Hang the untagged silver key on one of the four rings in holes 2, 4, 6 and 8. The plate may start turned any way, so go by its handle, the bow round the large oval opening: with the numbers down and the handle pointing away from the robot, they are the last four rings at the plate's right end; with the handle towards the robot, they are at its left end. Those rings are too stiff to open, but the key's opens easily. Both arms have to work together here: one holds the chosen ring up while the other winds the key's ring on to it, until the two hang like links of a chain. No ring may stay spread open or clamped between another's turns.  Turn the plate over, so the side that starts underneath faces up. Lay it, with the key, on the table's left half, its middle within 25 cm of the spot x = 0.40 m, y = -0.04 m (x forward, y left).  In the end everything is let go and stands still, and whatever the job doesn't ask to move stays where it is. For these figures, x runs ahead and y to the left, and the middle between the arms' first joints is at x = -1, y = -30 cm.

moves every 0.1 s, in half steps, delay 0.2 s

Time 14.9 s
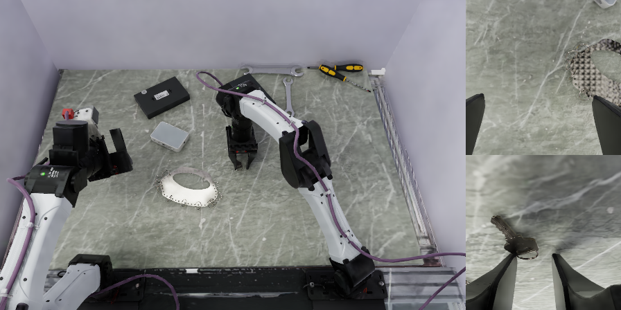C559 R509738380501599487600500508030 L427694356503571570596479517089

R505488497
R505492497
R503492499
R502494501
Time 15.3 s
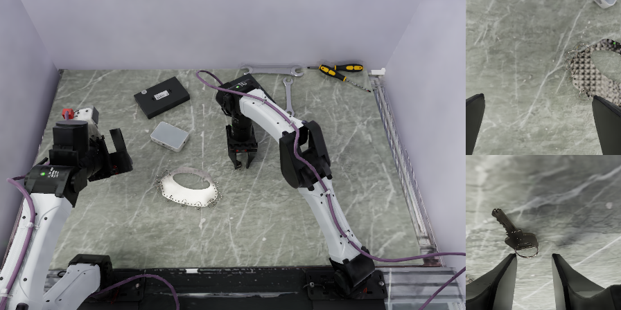C559 R509737380501599487600500508030 L427694356503571570596479517089

R501494503
R501494503
R501494503
R501494503
R501494503
R501494503
R501494503
R501494503
R499496502
R499494502
R499496502
R499496502
R496496501501498503511
R491496501501498503511
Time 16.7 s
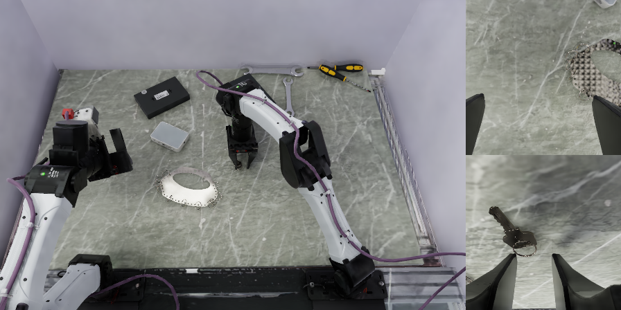C559 R509737380502599486600499508030 L427694356503571570596479517089

R487496500499498502508
R485498501
R485500501
R487508496
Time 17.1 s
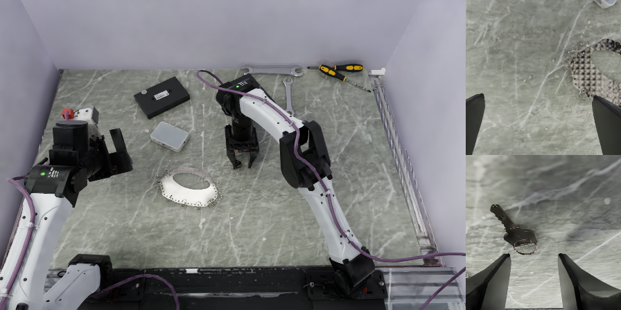C559 R509736380501599487600500508040 L427694356503571570596479517089

R491518489
R491520489494500498500
R491520490
R492520491
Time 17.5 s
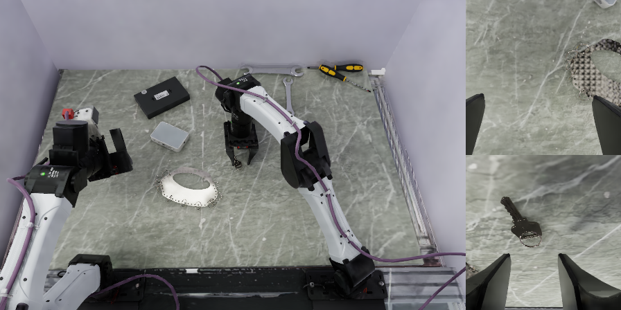C559 R508734381500599489600501508040 L427694356503571570596479517089

R492520491
R494520494
R497518495
R499514497
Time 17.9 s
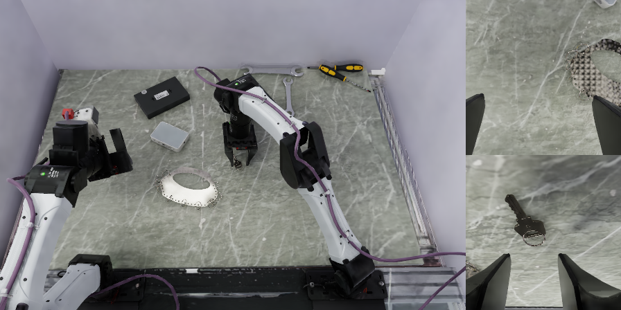C559 R507734380500599489600501509040 L427694356503571570596479517089

R500506500
hold
hold
hold
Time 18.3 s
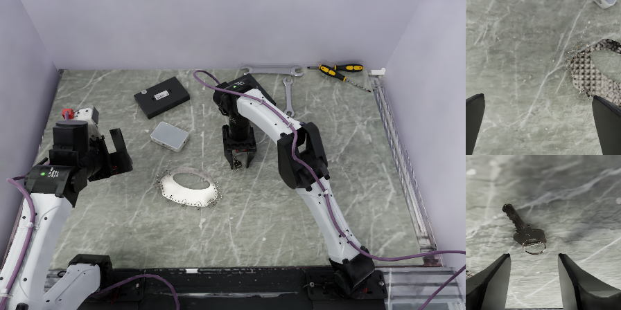C559 R507736380502599487600500508040 L427694356503571570596479517089

R499502502500498500488
R499506502500496500488
R499510502500494500491
R499514502500492500500
R499516504502490501500
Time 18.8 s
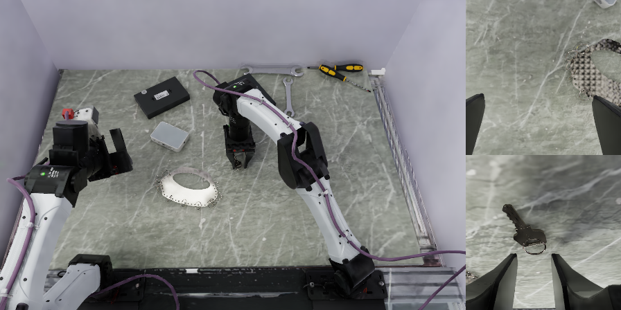C559 R507736380502599487600500508028 L427694356503571570596479517089

R499516504502490501500
R499514502500490500500
R501514498498490499500
R503512497498492499500
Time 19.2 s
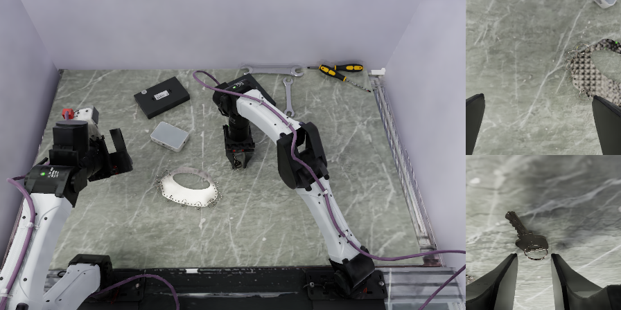C559 R507737380501599488600500509028 L427694356503571570596479517089

R501510496498492499500
R501504498500492500500
R501504496500492500500
R501504498
